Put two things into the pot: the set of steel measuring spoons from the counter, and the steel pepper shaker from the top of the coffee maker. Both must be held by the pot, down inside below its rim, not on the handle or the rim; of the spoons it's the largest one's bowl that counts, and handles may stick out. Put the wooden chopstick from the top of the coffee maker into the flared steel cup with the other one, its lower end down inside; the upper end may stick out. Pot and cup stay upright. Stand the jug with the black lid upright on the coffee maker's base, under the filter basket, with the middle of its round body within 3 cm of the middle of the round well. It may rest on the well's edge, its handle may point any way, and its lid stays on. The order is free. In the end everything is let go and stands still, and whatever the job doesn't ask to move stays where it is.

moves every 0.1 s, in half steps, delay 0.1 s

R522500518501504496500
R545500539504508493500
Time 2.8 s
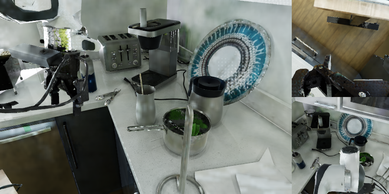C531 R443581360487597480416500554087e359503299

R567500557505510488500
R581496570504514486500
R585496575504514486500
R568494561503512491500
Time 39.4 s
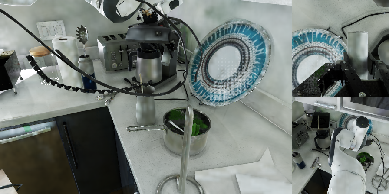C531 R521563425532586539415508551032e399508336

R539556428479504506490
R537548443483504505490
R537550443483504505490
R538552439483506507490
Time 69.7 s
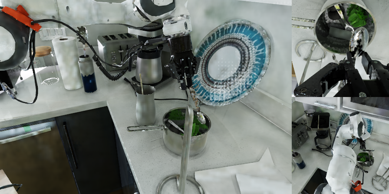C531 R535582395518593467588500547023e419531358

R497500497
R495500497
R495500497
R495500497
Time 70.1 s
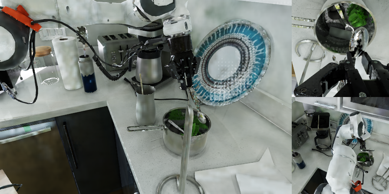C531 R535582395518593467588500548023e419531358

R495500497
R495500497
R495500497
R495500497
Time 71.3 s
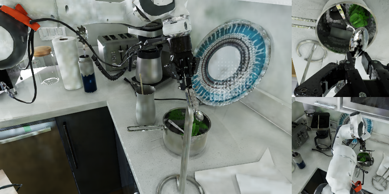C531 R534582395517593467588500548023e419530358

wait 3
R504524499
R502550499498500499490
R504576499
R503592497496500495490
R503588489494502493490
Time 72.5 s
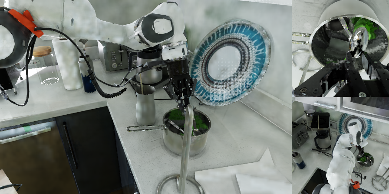C531 R534602393518592464587502549023e418530359

R506526484498504494490
R505522488498504494490
R505520490498504494490
R506516492500504494490
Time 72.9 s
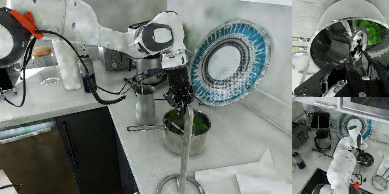C531 R534608391518591463587503549023e417529359

R507514494500504494490
R509512495500504494490
R509512495500504494490
R509512495500504494490
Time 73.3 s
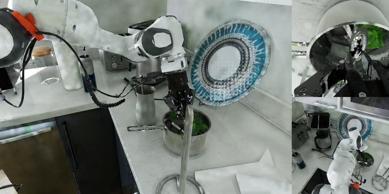C531 R534611391518591463587503549023e417529359

R510514497498504494490
R510510497498504494490
R510504497498504494490
R512502499500504492518
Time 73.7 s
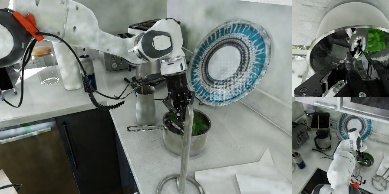C531 R533613391518591463587503549023e417529359

R514500498500504492518
R513500496500504494518
R511498495498504494510
R511498495
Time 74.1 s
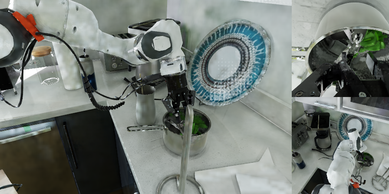C531 R534613391519591463587502549039e417529359

R508500498
R506502498
R504504499
R504504499
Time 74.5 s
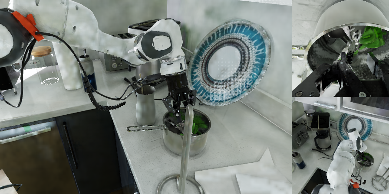C531 R534612391520591463588500548040e417529359

R504504499
R504504499
R504504499
R504504501
R504504499
R504504499
R504502499
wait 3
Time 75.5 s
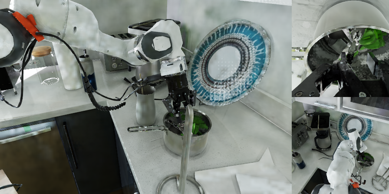C531 R534613390520591463588500548040e417530360

hold
hold
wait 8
R494470508
R491440513
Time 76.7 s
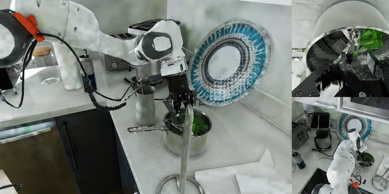C531 R535613391520590462588500548040e417530360

R483398528500498500500
R471366538498494501500
R455360566495482497500
R443366588492470494500
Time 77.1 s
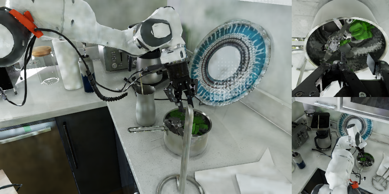C531 R536600395524590463587498549040e416529360

R434382607489460491500
R429396613486454489500
R427404613486452487500
R427408611488452487500
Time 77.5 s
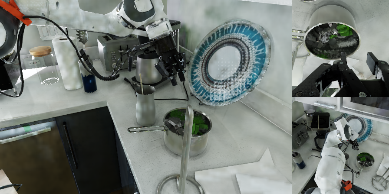C531 R529582412538585464576494565040e409526362

R428408611490452486500
R428410611490452486500
R427412611490452486507
R425414612490452486507
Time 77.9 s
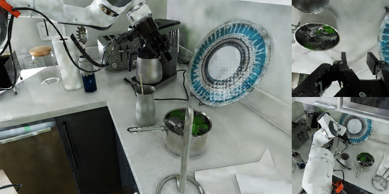C531 R520569431554578469558492581040e402523364

R431426598493458490508
R439436583493464492500
R446444572493468492500
R461456551494474495500
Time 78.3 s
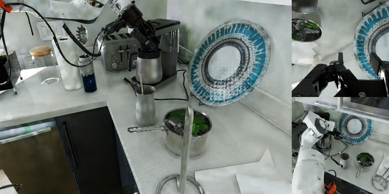C531 R510558447565573477541492591049e396522365

R460460554494474495500
R457456559494472493500
R451452567493468492500
R454460557496474495500
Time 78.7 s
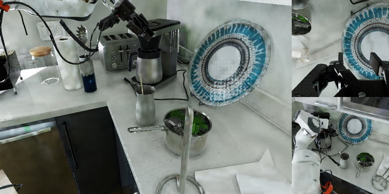C531 R506552456570569484529493595049e394521366

R452462558496472495505
R454460562494468493505
R450456569493464492500
R458464554494472493500
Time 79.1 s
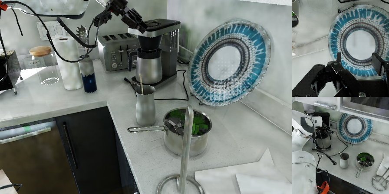C531 R500547466575565492516494599054e392522367

R454466557496470493500
R454466562496466493500
R453466566496462493500
R448466570496460493500
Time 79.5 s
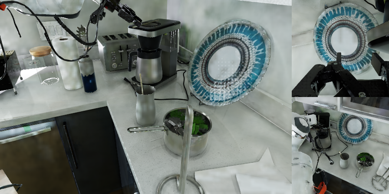C531 R495543476579561502502495600054e390522368

R444464573493456492500
R448470563493460492500
R459476564493462492500
R468482562496464493500
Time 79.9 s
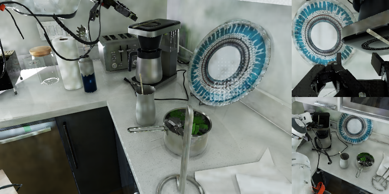C531 R489538487580557516482497598054e389522368

R476488559496466493500
R483494549496474495500
R500504535497482497500
R510508526498488499500
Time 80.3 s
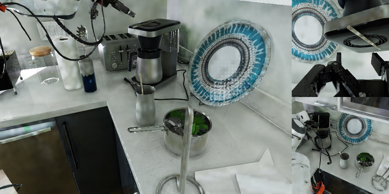C531 R486537495580555526469499595054e390522369

R515508523498492501500
R514508521499492502500
R511506522501492502500
R509506522501492502500
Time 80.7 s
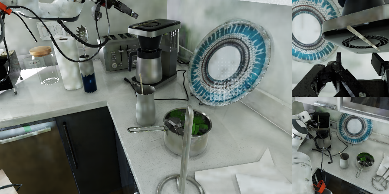C531 R490538496580554527468501595054e391524370

R506506521501494504500
R506506521501494504500
R501504518501494504500
R497502518501494504500
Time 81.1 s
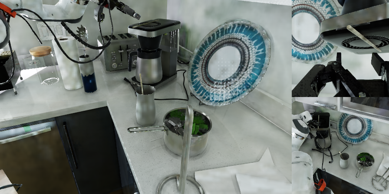C531 R492539497580553527468501595054e393526372

R492500515501494504500
R489498514501494504500
R491498511501494504500
R491498511499494504500
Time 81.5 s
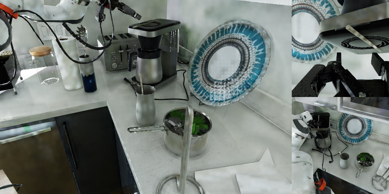C531 R493540498580553527467501595054e393527372

R493498511499494504500
R496498507
hold
hold
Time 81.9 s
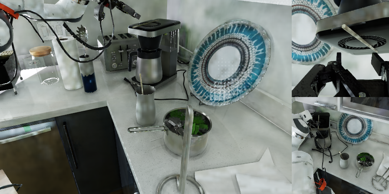C531 R492539499578555529465500594054e394527373

hold
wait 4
R502506499
R504512501
R505514503
